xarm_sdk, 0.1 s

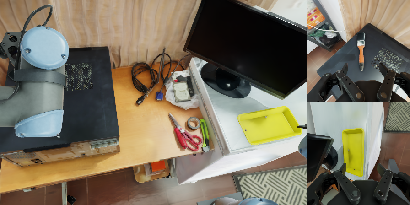R 188 -609 225, 48 1 -88, -88 -3 -48, 87. L 489 207 296, 40 35 -85, 65 -76 0, 88. Camera 72 6 851, 46 -20 -86, -21 -97 11
right.set_servo_cartesian([188.0, -609.0, 224.6, -151.2, -0.4, -88.3])
right.set_gripper_position(844)
left.set_servo_cartesian([488.8, 207.1, 296.1, -179.7, -31.8, 40.5])
left.set_gripper_position(850)

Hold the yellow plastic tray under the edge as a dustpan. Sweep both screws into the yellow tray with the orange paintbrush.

right.set_servo_cartesian([188.0, -609.0, 224.9, -151.2, -0.4, -88.3])
right.set_gripper_position(848)
left.set_servo_cartesian([489.7, 207.7, 299.2, -179.9, -32.1, 40.7])
